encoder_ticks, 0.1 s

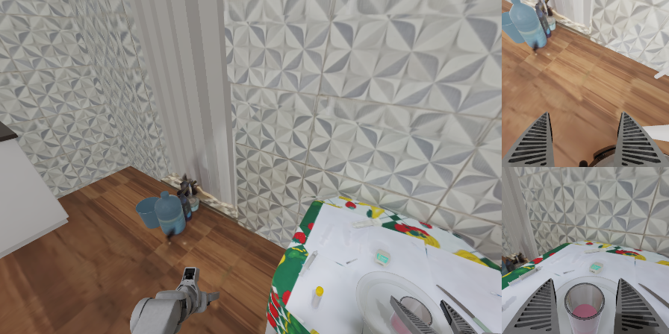R joints -125 -5 23 -131 23 8 11, 288 -393 130, 93 -7 -37, -8 -100 -1, 109. L joints 67 0 0 -102 0 54 -1, 442 218 -152, 51 -2 -86, -1 -100 2, 119. Base. Camera 47 23 692, 84 1 -54, 0 -100 0
626,1996,2313,555,2313,2140,2169,109,2810,2046,2052,888,2043,2668,2042,119,0,0,2048

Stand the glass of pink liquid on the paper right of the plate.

643,1995,2304,580,2304,2148,2171,110,2810,2046,2052,888,2043,2668,2042,119,0,0,2048
